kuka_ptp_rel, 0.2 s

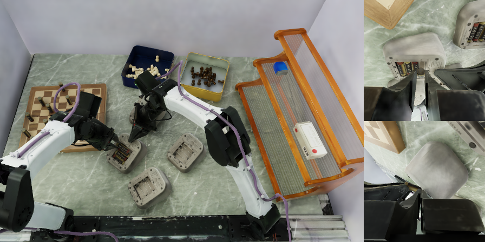R joints 42 135 115 -52 -34 50, 292 115 81, -18 58 -79, -10 -81 -57, 0. L joints -17 81 51 -39 7 -70, 270 167 85, 32 -23 -92, 73 -56 40, 14. Camera -171 -6 968, 51 -5 -86, -2 -100 5

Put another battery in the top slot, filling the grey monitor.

R: PTP_REL {A1 0.00, A2 -0.01, A3 0.02, A4 -0.07, A5 0.03, A6 -0.01}
L: PTP_REL {A1 0.01, A2 1.64, A3 0.12, A4 0.44, A5 0.24, A6 -0.01}
L: GRIP(0.0)
